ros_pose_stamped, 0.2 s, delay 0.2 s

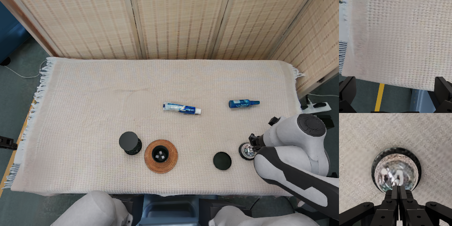R 302 -350 96, 0 0 -100, -60 -80 0, 1. L 215 571 284, 0 0 -100, 20 -98 0, 85. Camera 133 3 876, 37 3 -93, 6 -100 -1
right_pose: {position: {x: 0.3024, y: -0.3500, z: 0.0959}, orientation: {x: -0.949, y: 0.315, z: 0.001, w: 0.002}}
right_gripper: {position: 0.0013}
left_pose: {position: {x: 0.2151, y: 0.5711, z: 0.2836}, orientation: {x: -0.995, y: -0.100, z: -0.001, w: 0.002}}
left_gripper: {position: 0.0849}

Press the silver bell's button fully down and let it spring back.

right_pose: {position: {x: 0.3077, y: -0.3522, z: 0.0974}, orientation: {x: -0.952, y: 0.307, z: -0.001, w: 0.000}}
right_gripper: {position: 0.0003}
left_pose: {position: {x: 0.2153, y: 0.5713, z: 0.2835}, orientation: {x: -0.995, y: -0.100, z: -0.001, w: 0.002}}
left_gripper: {position: 0.0847}
